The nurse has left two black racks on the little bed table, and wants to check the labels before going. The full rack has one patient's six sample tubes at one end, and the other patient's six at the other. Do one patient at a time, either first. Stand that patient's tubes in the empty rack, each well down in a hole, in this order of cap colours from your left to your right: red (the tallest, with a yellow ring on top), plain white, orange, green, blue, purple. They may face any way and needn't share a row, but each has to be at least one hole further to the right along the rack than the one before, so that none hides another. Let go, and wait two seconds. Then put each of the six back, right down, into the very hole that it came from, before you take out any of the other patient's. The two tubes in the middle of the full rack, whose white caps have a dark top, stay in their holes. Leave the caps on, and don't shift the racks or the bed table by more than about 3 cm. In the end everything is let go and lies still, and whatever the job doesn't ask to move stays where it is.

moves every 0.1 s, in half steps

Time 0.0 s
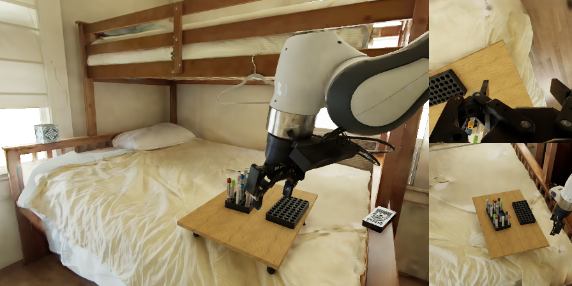C513 R535562371494598520414505450088e639452312

R499496520500502500460
R497494537498502499460
R493484589496504499460
R489476634494506498460
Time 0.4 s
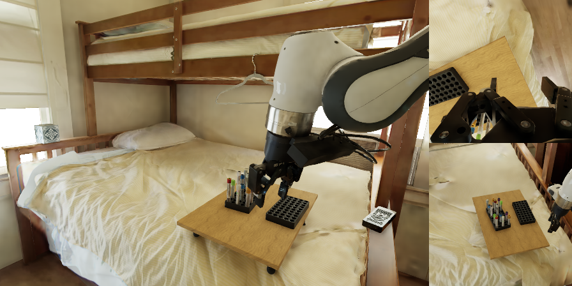C513 R535561376494598520413504451062e638452314

R486472671491508498467
R485472689488510495477
R482474692487510494486
R478474691485510493495
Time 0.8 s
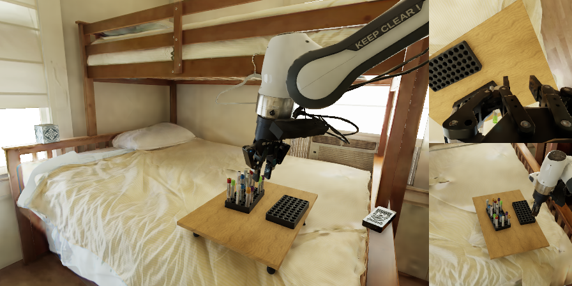C513 R535556399494598517410502456034e632452324

R476474689485512493500
R474474690484512494500
R475474691484512494500
R474474692484512494500
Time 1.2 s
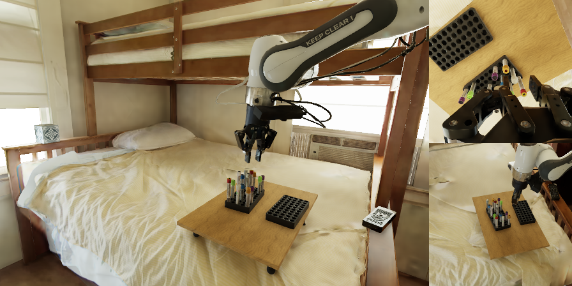C513 R533552425496599511407501463034e623457341

R474476682484512494500
R475478672484512494500
R477482648487510494500
R478484628488508495500
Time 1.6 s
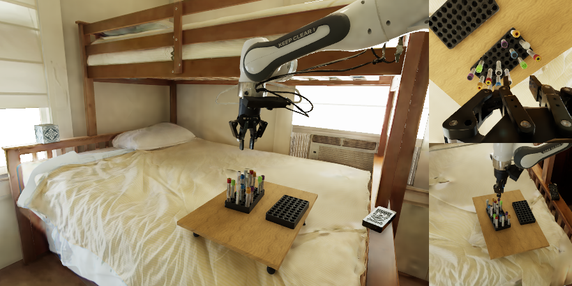C513 R531548451498600503404499471034e614468360

R483490595491504495500
R486492572493502496500
R491494548
R495494530
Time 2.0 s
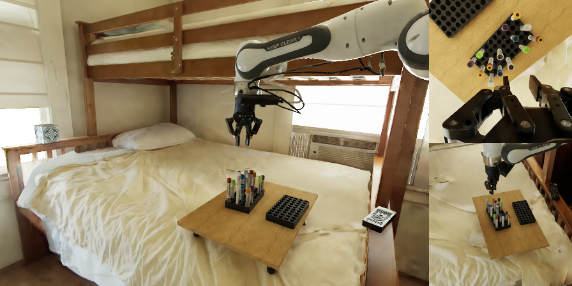C513 R529548460499600500404499473034e609477369

R500494518
R502494510
R502494507
R503496505
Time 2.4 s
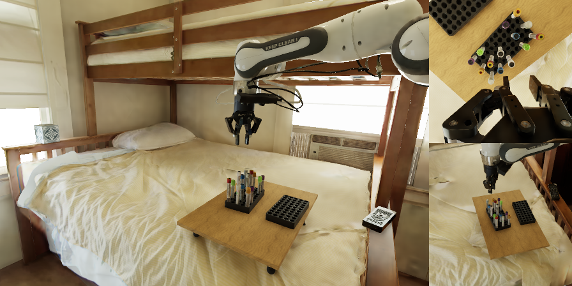C513 R529547461499600499404499473034e608479371

R502500504
hold
hold
hold
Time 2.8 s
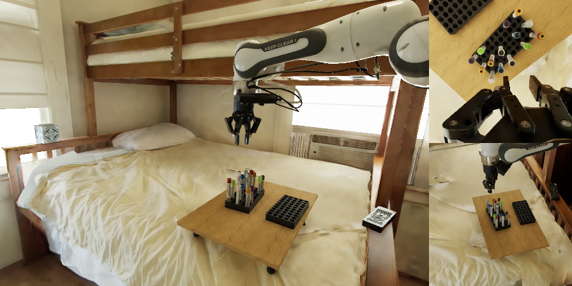C513 R529547462500600499404500472034e607480372

hold
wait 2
R512518502501504498500
R520538504500506500500
R538580511500512500500
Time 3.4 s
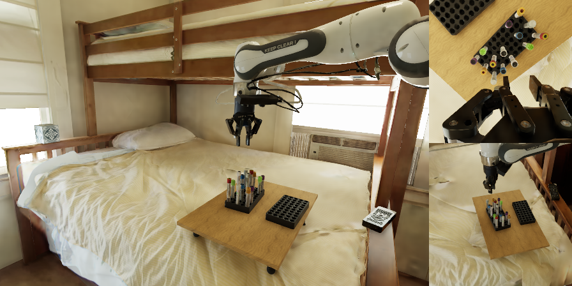C513 R531549463501600499404501473034e608480372

R550616516502518501500
R554624514503520503500
R553616508502522504500
R538584501502518504500
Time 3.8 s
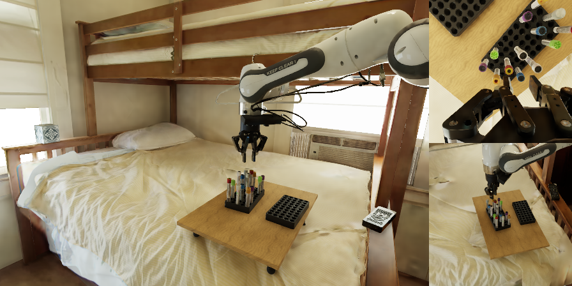C513 R538567466502600499402502480034e610480373

R527554496502516504500
R512526492500512506500
R505510491500508506500
R501502490500508506500
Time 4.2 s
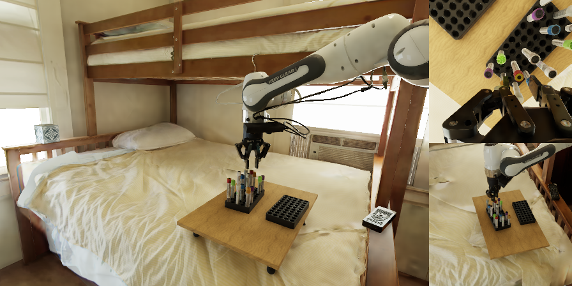C513 R541572467503600499402503482034e610480374

R499500492502506507500
R499500492502506507500
R499500492500506506500
R502500488499506504500
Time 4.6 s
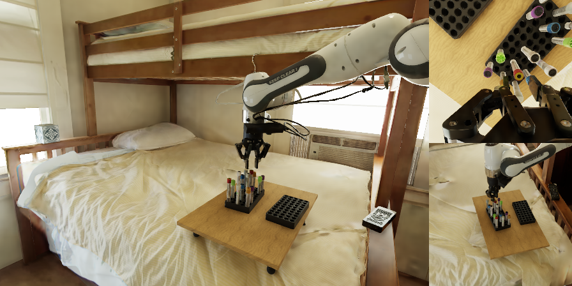C513 R541572467502600500401502484034e611479373

R500498487
R499498489
R498498493
R498500496
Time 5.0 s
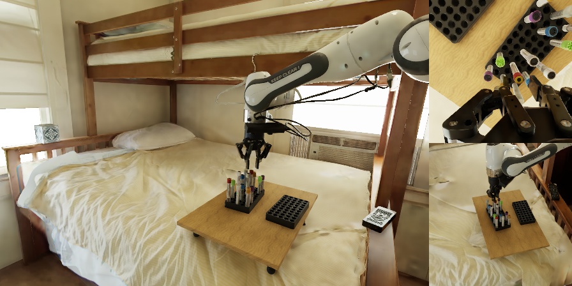C513 R541572465500600500401500486034e612478372

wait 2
R497502503
R497500503
R497500503
R497500503
R499500504
R499500504
R497500503
R496514505
R495528506
R496536505
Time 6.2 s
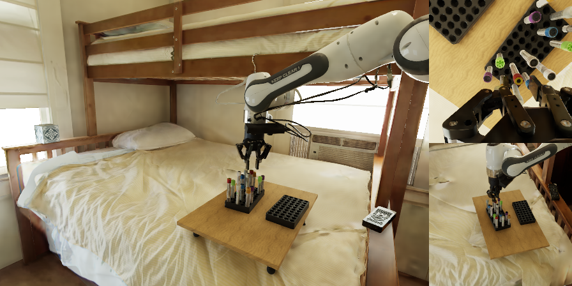C513 R541573465500600499401500486034e612478373

R499542502
R500532500
R502520501
R502510501
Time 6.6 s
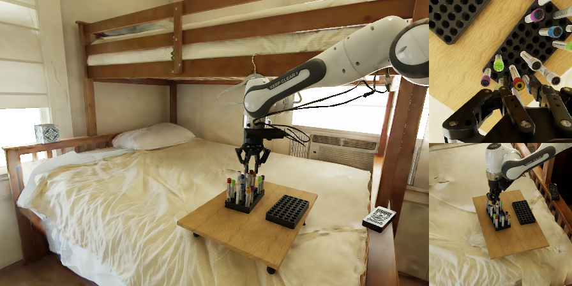C513 R540577465500600499401500486034e611479374

R502506501
R503504500
R503504500
R503504500
R503504500
R503504500
hold
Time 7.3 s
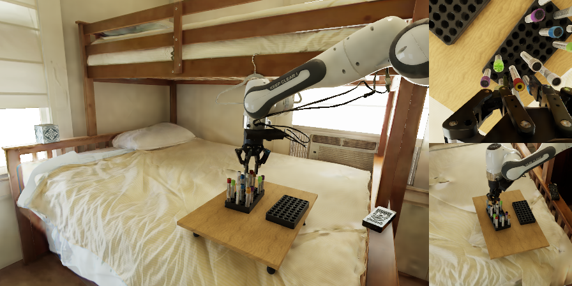C513 R540577465500600499401500485034e611480374

hold
hold
hold
hold
R503498503501500498466
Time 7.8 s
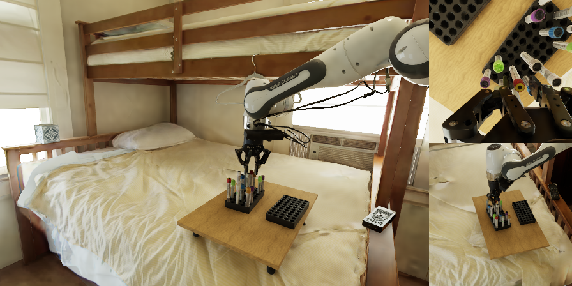C513 R540578465500600499401500486033e611480374

R503498503501500498466
R503498500501500498469
R504498498501500498478
R504484495501500498485
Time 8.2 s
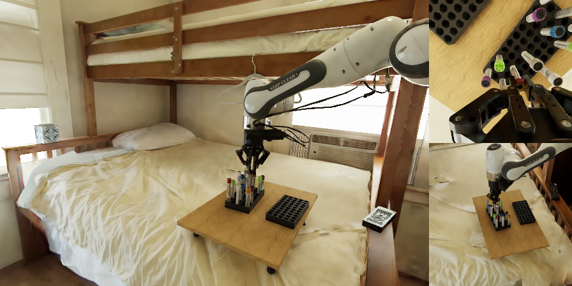C513 R540577465500600500401500486016e611479374

R505472494500500500485
R505432494500500500485
R505396494
R502356494
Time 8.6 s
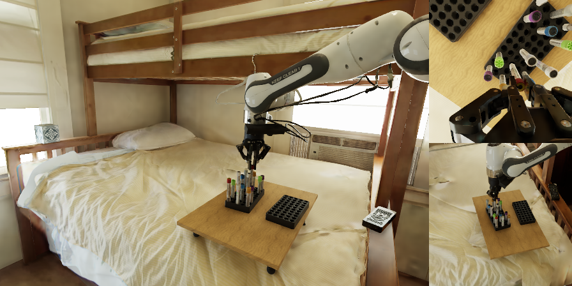C513 R541570466500600501401500486016e612477372

R500330494
R502336470
R502352444
R510406396494498500490
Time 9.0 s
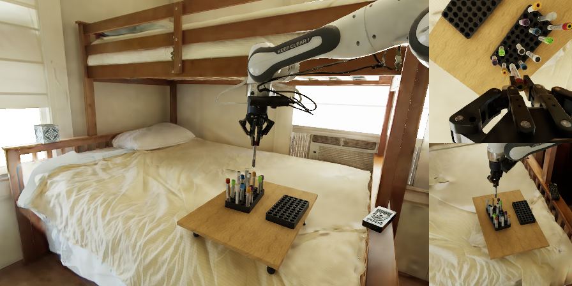C513 R542546464501600503401501486016e615472366

R518450358493498502490
R528502327492498501490
R537534314494500500490
R542566320
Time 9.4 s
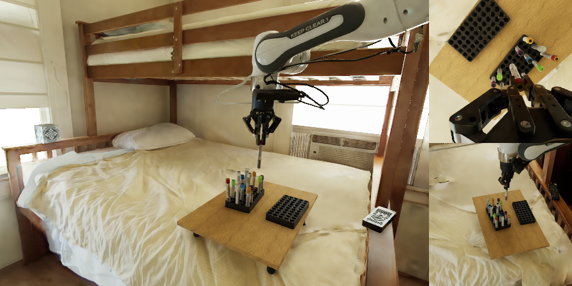C513 R544545445501600501401502485016e620462354

R544588330
R539604363
R531612395
R520600433
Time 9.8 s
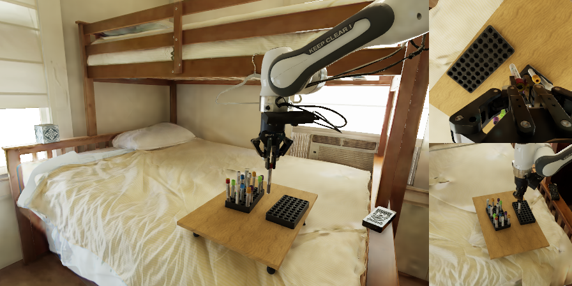C513 R549561427502600501401502485016e625457343

R511586459
R502558476
R496538486
R492518494
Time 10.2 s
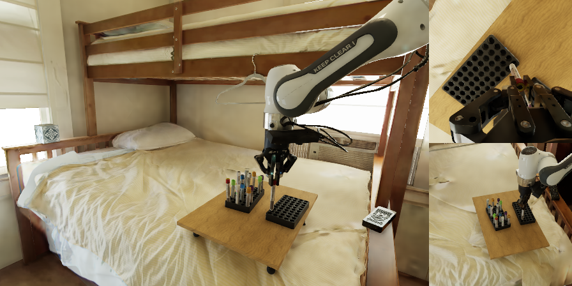C513 R551570423502600501401502485016e625456342

R490506497
R488500498
R490498499
R490498499
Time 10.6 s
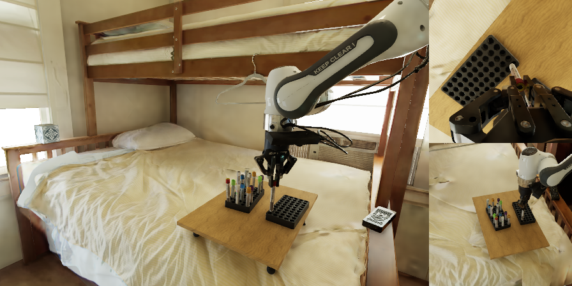C513 R551571423501600501401502485016e625456342

R490500499
R491500498
R493500499
R496500502
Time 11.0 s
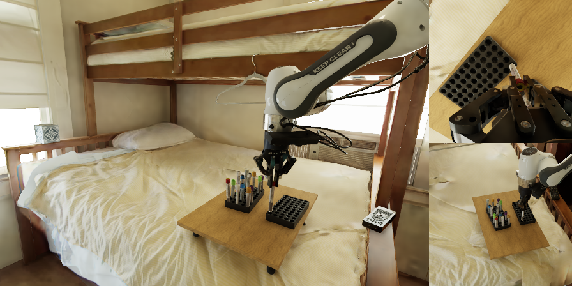C513 R550571422500600501401500486016e625456342

R497500503
hold
hold
hold
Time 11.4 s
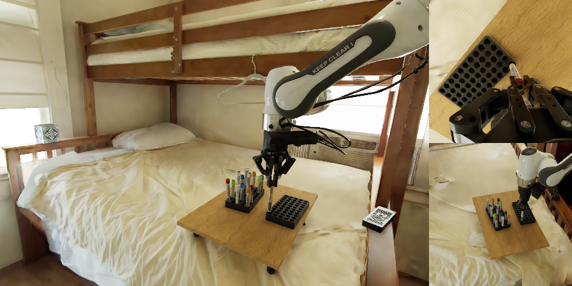C513 R549571422500600500401500486016e625457343

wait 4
R503500500
R504502498
R503506500
R503512500
R501518498
R500524500
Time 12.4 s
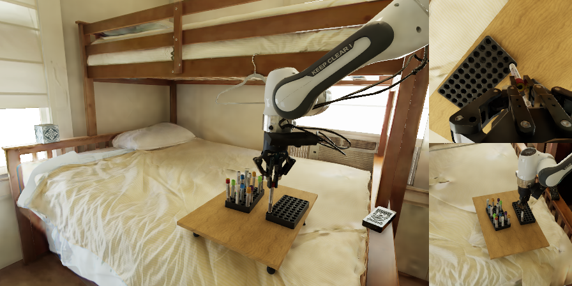C513 R550572423500600500401500486016e624457344

R500528500
R502530501
R503526500
R506520500
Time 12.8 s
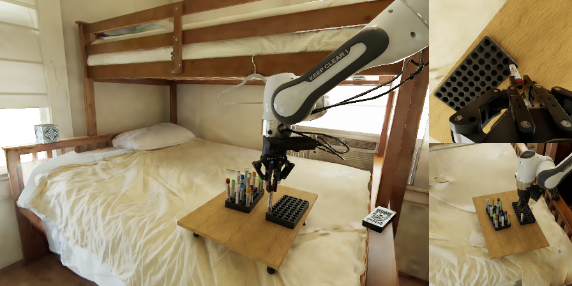C513 R549576423500600499401500486016e623458345

R506514500
R506508500
R506504500
R506504500
R506504500
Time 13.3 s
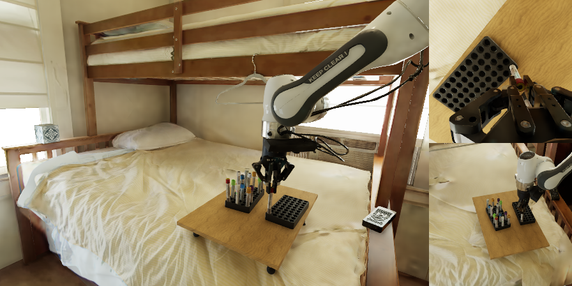C513 R549577423500600499401500486016e623458346

R506504500
R507502498
R506498500
R506496500
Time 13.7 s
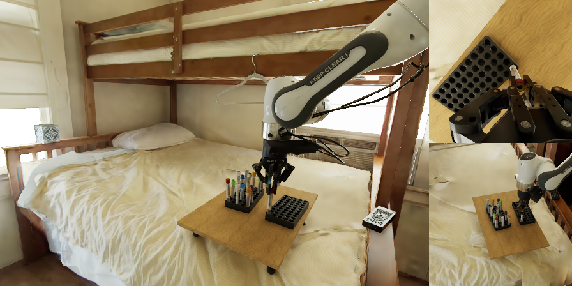C513 R549578423500600500401500486016e623458346

R506496500
R504496498
R503496500
hold
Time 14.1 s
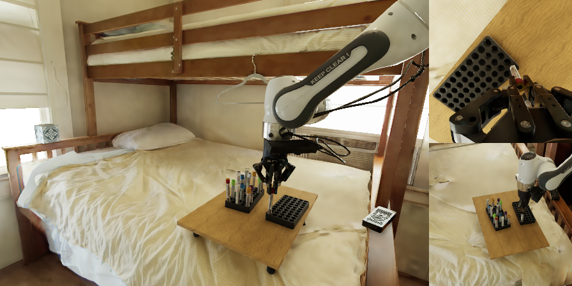C513 R550577423500600500401500485016e624458345

hold
hold
R500500500500500500519
R500500500500500500519
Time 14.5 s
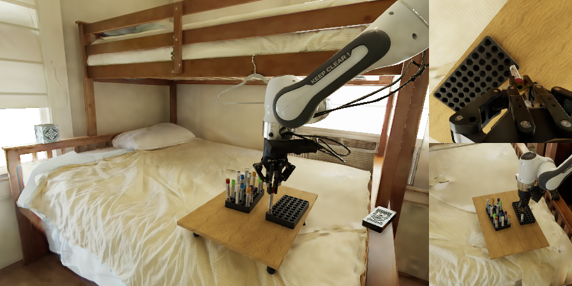C513 R550577423500600500401500485020e624458345

R500500500500500500519
R500500500500500500510
R501482498
R503464497
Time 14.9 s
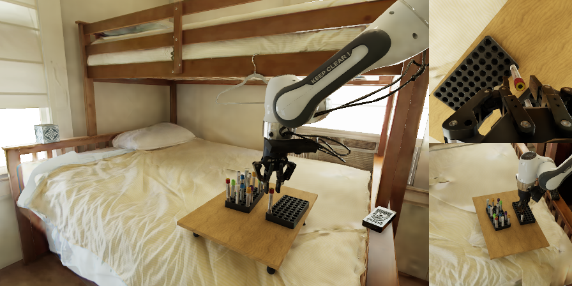C513 R550576423500600501401500485035e624457345

R503438500
R502418501
R489428543496498499500
R479446584493496499500
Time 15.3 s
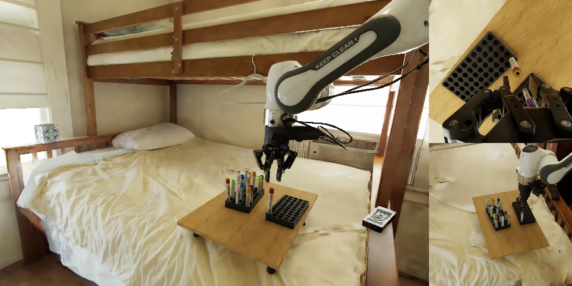C513 R550566425500600503401500485034e625457343

R464482632491492498500
R456512667488488498500
R448538686488486498500
R441552694487484497500
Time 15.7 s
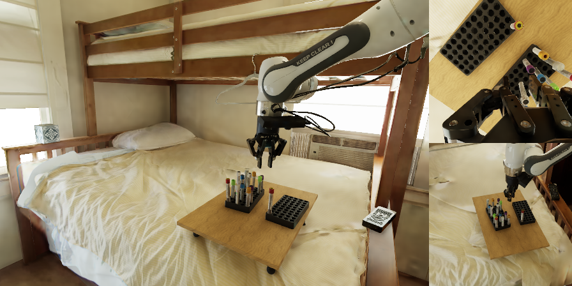C513 R547563446500600503402500482034e620463355

R442554684487484497500
R442548671490484497500
R447540646491486498500
R452534625491486498500
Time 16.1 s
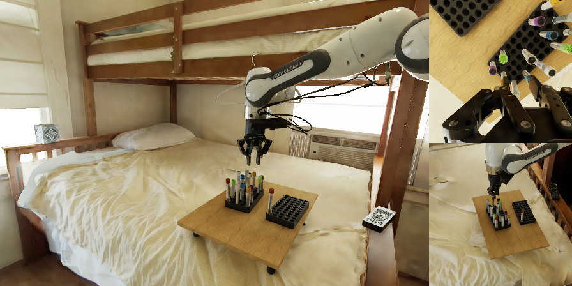C513 R541568468501600500403501477034e612479373

R462526591493490499500
R467522567494492500500
R474518541496494499500
R479516522496494499500
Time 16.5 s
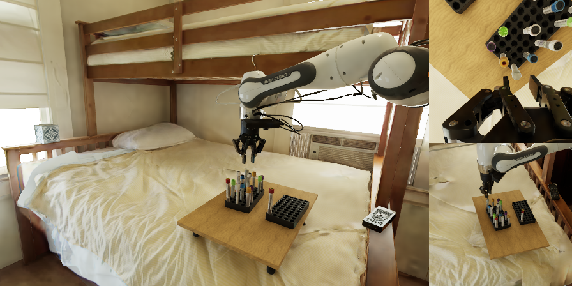C513 R538570478501600499403501475034e607491381

R485512511496494499500
R489512504496494499500
R493512502496494499500
R494514500496494499500
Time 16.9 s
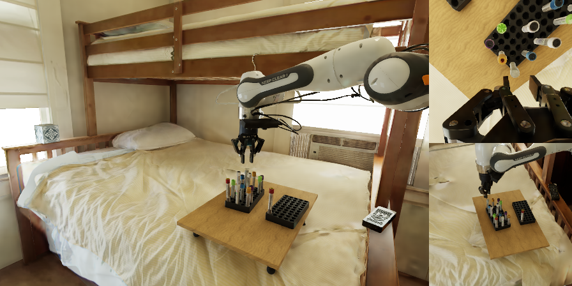C513 R537570478501600498403501474034e606493382

R493512502
R495506503
R496500505
R497494503
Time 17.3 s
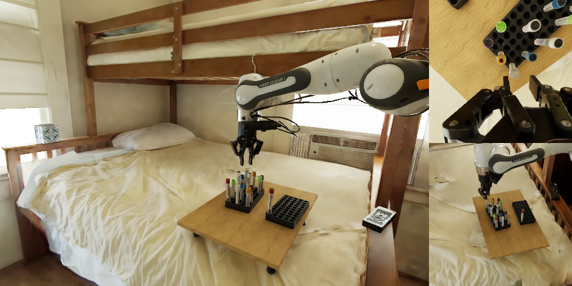C513 R537572479502600497404501472034e605496383

R500494500
R500496497
hold
R501500496
R501500496
R501500496
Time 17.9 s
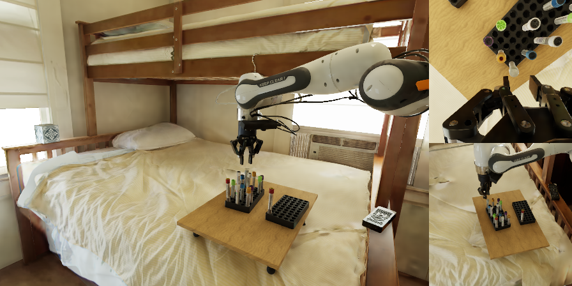C513 R537572479501600497404501472034e605496383

R501500496
hold
R505502497503500505500
R510506498508500512500
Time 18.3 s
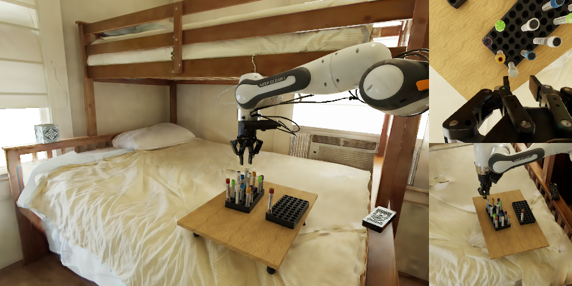C513 R536572479500600498404499473034e605496383

R510516501507500511500
R511524499505500507500
R508538496
R500552497
